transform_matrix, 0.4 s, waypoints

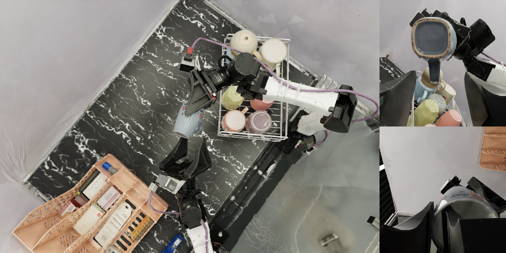R 366 -29 403, 36 92 13, 1 14 -99, 11. L 308 20 352, 58 -67 45, -77 -27 58, 60. Camera 278 68 1057, 9 -10 -99, -78 -62 0
right matrix: 0.932 0.010 0.362 0.366 -0.360 0.141 0.922 -0.029 -0.041 -0.990 0.135 0.403; gripper: 0.011
left matrix: 0.270 -0.767 0.583 0.308 0.687 -0.270 -0.674 0.020 0.674 0.583 0.454 0.352; gripper: 0.060

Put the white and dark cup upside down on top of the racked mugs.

right matrix: 0.932 0.009 0.362 0.366 -0.359 0.145 0.922 -0.029 -0.045 -0.989 0.139 0.402; gripper: 0.000
left matrix: 0.262 -0.756 0.600 0.321 0.687 -0.290 -0.666 0.000 0.677 0.587 0.444 0.348
